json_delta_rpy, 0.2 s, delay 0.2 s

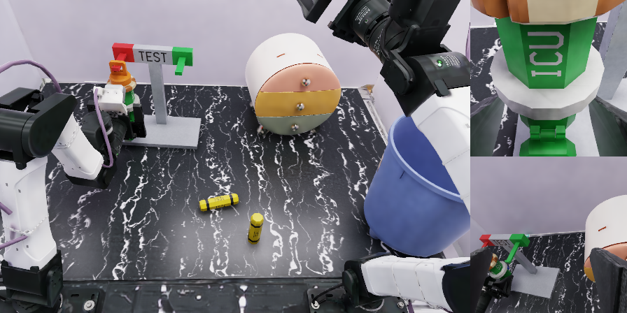R 336 -195 472, 96 26 8, 26 -87 -41, 88. L 475 232 100, 100 -5 2, -5 -100 0, 76. Camera -254 -10 708, 69 -6 -72, -2 -100 6

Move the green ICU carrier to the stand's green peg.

{"left": {"grip": 0.47}}
